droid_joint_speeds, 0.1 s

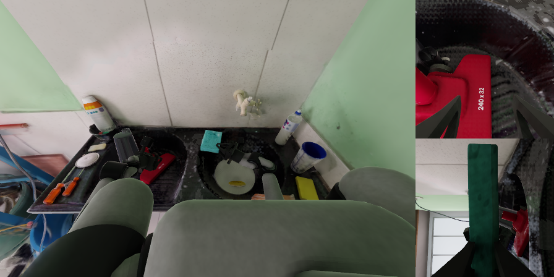R joints 22 2 3 -110 83 63 -5, 482 5 110, 55 84 0, 0 0 -100, 15. L joints 33 45 27 -133 27 47 -26, 449 316 51, 67 -26 -70, -34 -94 2, 56. Torso joints 682. Base. Camera 63 59 609, 69 -1 -73, 0 -100 1

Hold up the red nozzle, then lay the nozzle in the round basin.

[0.10, -0.22, 0.05, -0.18, 0.07, -0.24, 0.28, 1.00, -0.27, -0.26, 0.00, 0.24, -0.01, 0.38, 0.47, 0.38, 0.000, 0.000, 0.000, 0.00]
